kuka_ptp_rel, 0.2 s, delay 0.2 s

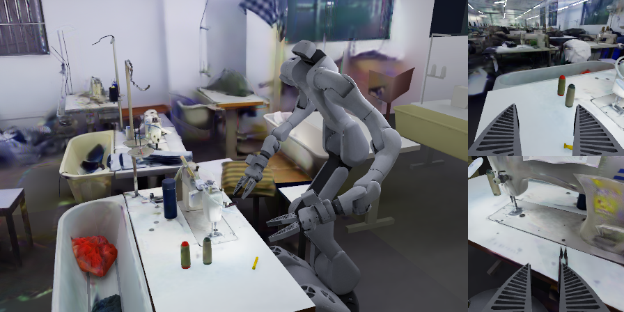R joints -105 -27 -8 -124 8 -16 2, 286 -132 68, 68 33 -65, 43 -90 0, 48. L joints 94 30 -36 -91 -31 -5 -48, 392 483 213, 87 -31 -38, -33 -94 0, 97. Camera 970 1690 992, -32 -88 -34, -94 34 0

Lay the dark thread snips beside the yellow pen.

R: PTP_REL {A1 -0.56, A2 1.26, A3 0.40, A4 0.63, A5 0.38, A6 1.04, A7 -0.92}
R: GRIP(49.3)
L: GRIP(97.3)
